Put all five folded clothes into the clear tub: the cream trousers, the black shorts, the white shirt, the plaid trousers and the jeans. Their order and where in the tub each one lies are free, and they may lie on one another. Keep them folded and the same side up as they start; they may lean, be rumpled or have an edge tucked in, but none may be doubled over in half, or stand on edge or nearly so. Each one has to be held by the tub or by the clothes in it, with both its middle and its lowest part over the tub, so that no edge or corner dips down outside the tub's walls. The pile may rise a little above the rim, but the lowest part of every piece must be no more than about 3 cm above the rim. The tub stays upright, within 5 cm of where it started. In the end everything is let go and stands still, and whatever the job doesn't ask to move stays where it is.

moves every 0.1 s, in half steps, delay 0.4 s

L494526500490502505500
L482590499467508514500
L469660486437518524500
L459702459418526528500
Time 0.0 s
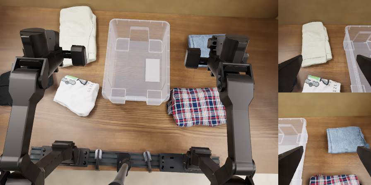C571 R562654342505566575600501493087 L437653345505565576600497495086

L459696433413530522500
L467658424425528511500
L482594441450520503500
L494536472480510499500
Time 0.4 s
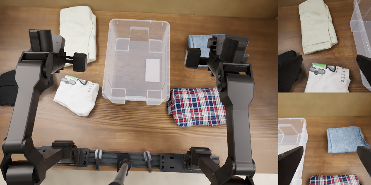C571 R562654342505566575600501493086 L431680342501588547598507484086

L500506494
hold
hold
hold
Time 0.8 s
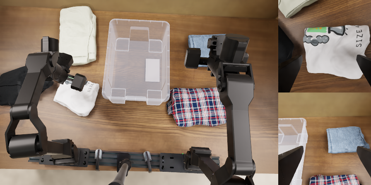C571 R562654342505566575600501493086 L426701330501599511595503468086

hold
L503510508500500500470
L505520516500500500470
L505524518500500500484
L505524516500500500506
L505524516
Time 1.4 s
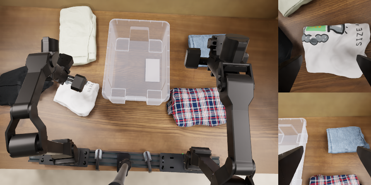C571 R562654342505566575600501493086 L426702331501599512595503468079

L505526518
L503516512
L503516510
L505522510
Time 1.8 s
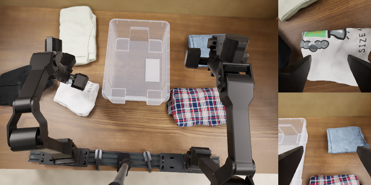C571 R562654342505566575600501493086 L427706334501599512594503467057

L505526514
L505524514
L505524514
L503522512
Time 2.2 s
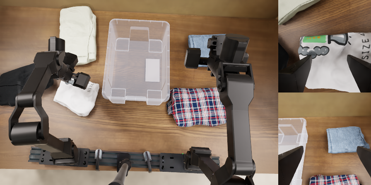C571 R562654342505566575600501493086 L428710337502599512594502467056

L501514508
L500514504
L502514502
L502516502
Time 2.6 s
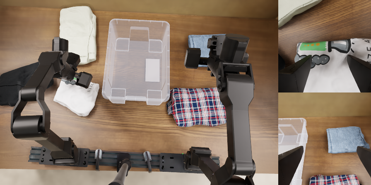C571 R562654342505566575600501493086 L429715339502599512594502467056

L502516502
L500514500
L500512500
L500512500
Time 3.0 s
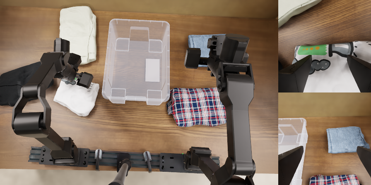C571 R562654342505566575600501493086 L429718340502599512594502467056

L500510500
L500508500
L500508500
L500510498
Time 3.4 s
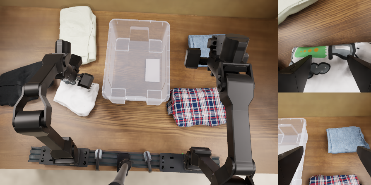C571 R562654342505565575600501493086 L429720340502599512594502467056

L500510500
L500512498
L500512498
L500514498
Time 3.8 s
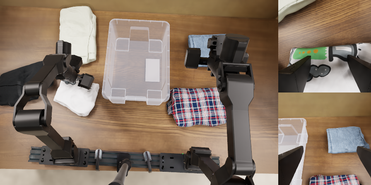C571 R562654342505565575600501493086 L429722340502599512594502467056

L500512496
L502512496
L500514496
L500512496
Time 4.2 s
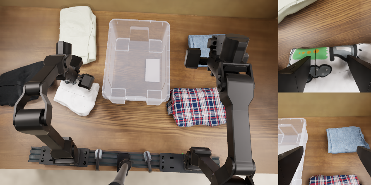C571 R562654342505565575600501493086 L429723341502599513594503467056

L500510494
L502508494
L502510494
L500508494
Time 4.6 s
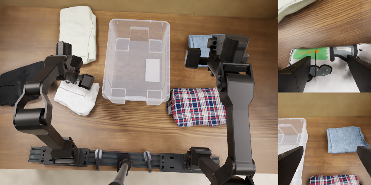C571 R562654342505565575600501493086 L429723341502599514594503467056

L502508496
L502510496
L500508494
L500508496
L500508494
L500508496
L500508494
L502508496
L502508494
L500508496
L500520494
L502532496
L501530492
L500522496
L500516496496498500494
L500516494496498500494
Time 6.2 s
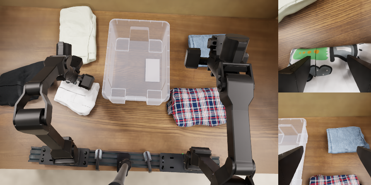C571 R562654342505565575600501493086 L429724341502599515595503467056

L500516494496500500487
L491528491492498505487
L497518490494498502487
L489522487492498505487
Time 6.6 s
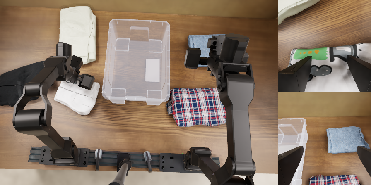C571 R562654342505565575600501493086 L430724342503599516594503467050

L495514486494498502487
L489516485492498505487
L495512484492498503494
L497510490496500502494
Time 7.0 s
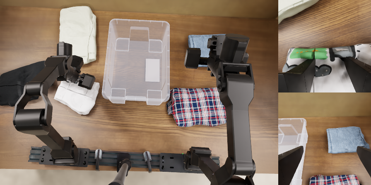C571 R562654342505565575600501493086 L430723342503599516594502467039

L497500488496500500494
L497488486496500500504
L497480488
L497474490
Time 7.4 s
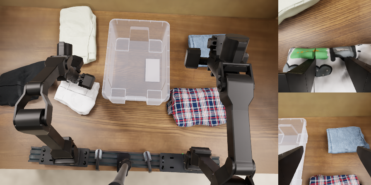C571 R562654342505565575600501493086 L430723342502599516595503468038

L498468498
L498468498504500500500
L500468498
L500478498
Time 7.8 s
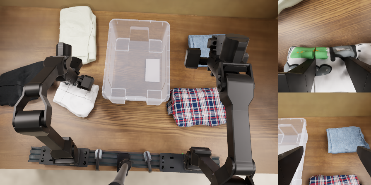C571 R562654342505565575600501493086 L429722339502599512595502468039

L498478496502498498500
L496476494504498498500
L496470494506498498500
L495470492506498498500
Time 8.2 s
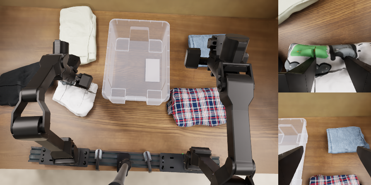C571 R562654342505565575600501493086 L429716338501599513595503468039

L495470490506498498500
L495472490506496498500
L495472492506496498500
L498480496
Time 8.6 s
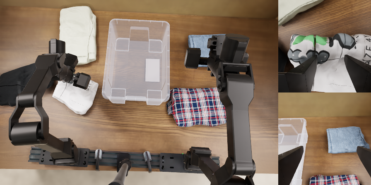C571 R562654342505565575600501493086 L428710337503599516595502470039

L500490498
hold
hold
hold
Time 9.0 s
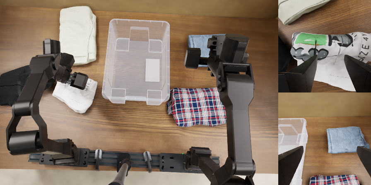C571 R562654342505565575600501493086 L427706336504598520596502471039

L501486508504498500500
L497446522514496497500
L497396538528492492500
L495348542537488489500
L496322532543488487500
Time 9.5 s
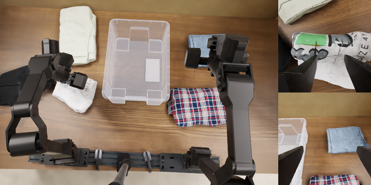C571 R562654342505565575600501493086 L427705336504598520596502472039

L497312514545488487500
L502326496541490489500
L505358484534494492500
L501412486520496495500
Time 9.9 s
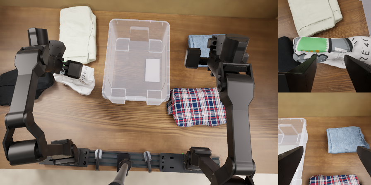C571 R562654342505565575600501493086 L426682343507592539598502478039

L502464494508498497500
L502494500
hold
hold
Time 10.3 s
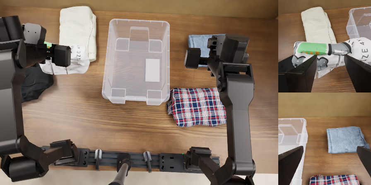C571 R562654342505565575600501493086 L426651342510578562599499484039

hold
hold
hold
hold
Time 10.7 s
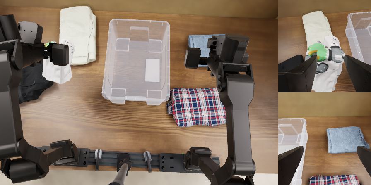C571 R562654342505565575600501493086 L426649342510577563599499485039

hold
hold
hold
hold
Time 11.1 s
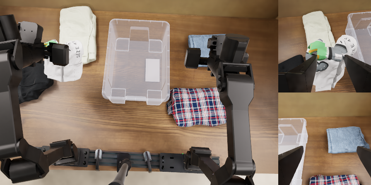C571 R562654342505565575600501493086 L426649342510577563599499485039

hold
hold
hold
hold
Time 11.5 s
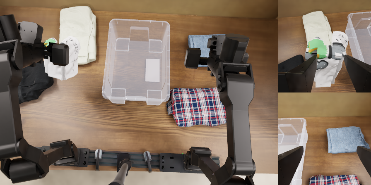C571 R562654342505565575600501493086 L426649342510577563599499485039

hold
hold
hold
hold
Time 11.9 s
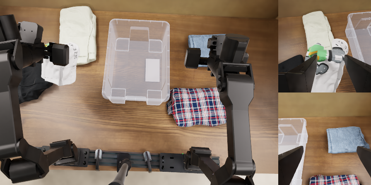C571 R562654342505565575600501493086 L426649342510577563599499485039

hold
hold
hold
hold
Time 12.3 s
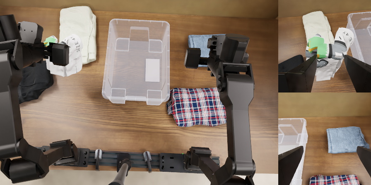C571 R562654342505565575600501493086 L426649342510577563599499485039

hold
hold
hold
hold
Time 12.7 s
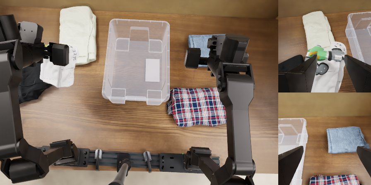C571 R562654342505565575600501493086 L426649342510577563599499485039

hold
hold
hold
hold
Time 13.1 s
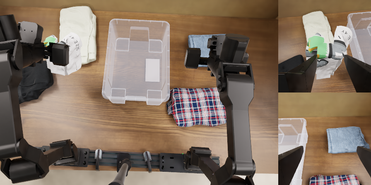C571 R562654342505565575600501493086 L426649342510577563599499485039

hold
hold
hold
L504500500
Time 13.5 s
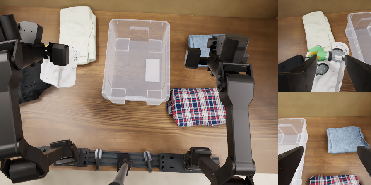C571 R562654342505565575600501493086 L426649342510577563599499485039

L520500507496500496500
L539502513492498495500
L563504516488498495500
L581506517486496495500
L595506514486496495500
L607506509486494495500
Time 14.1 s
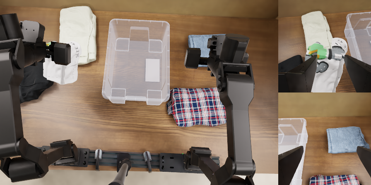C571 R562654342505566575600501493086 L429649342511578562599498485039

L620504502488494499500
L626504494490494501500
L625506484492494501500
L621506474494496502500
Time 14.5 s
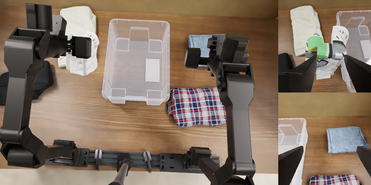C571 R562654342505566575600501493086 L446650345512583555599493488039

L614502468498496502500
L600502465
L584502466502498502500
L562502472
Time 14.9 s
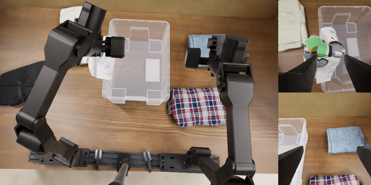C571 R562654342505566575600501493086 L471651343510586549599493492039

L535500482
L512500493
hold
hold
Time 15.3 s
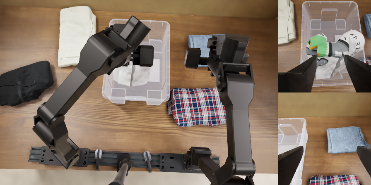C571 R562654342505566575600501493086 L491651336508586550600495493039

hold
hold
hold
hold
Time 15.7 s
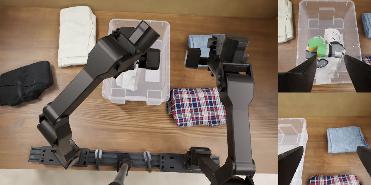C571 R562654342505566575600501493086 L494651334508586550600495493039

hold
hold
hold
hold
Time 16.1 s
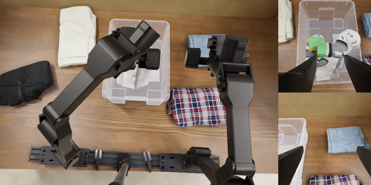C571 R562654342505566575600501493086 L494651334507586550600495493039

hold
hold
hold
hold
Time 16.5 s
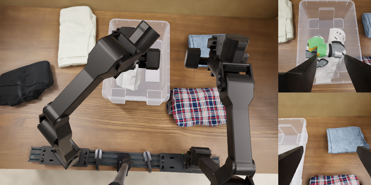C571 R562654342505566575600501493086 L494651334507586550600495493039

hold
hold
hold
hold
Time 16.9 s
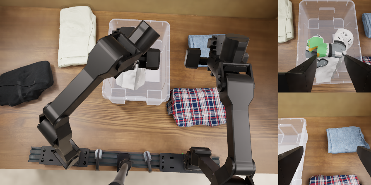C571 R562654342505566575600501493086 L494651334507586550600495493039

hold
hold
hold
hold
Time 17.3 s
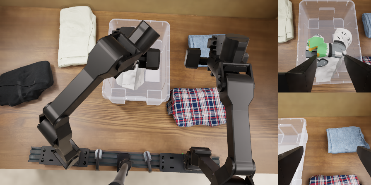C571 R562654342505566575600501493086 L494651334507586550600495493039

hold
hold
hold
hold
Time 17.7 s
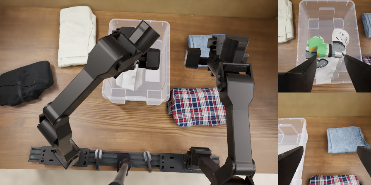C571 R562654342505566575600501493086 L494651334507586550600495493039

hold
hold
hold
hold
